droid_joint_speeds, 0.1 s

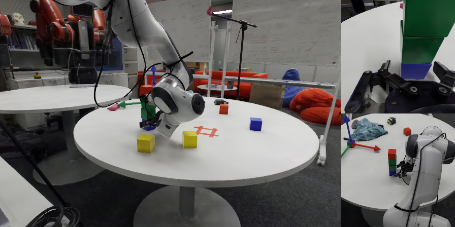R joints -25 51 8 -97 67 115 37, 643 9 23, 22 86 -45, 97 -26 -2, 89. Camera 25 -567 324, 77 57 -28, 59 -81 1

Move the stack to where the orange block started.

[0.00, 0.01, 0.00, 0.01, 0.00, 0.00, 0.00, 0.00]
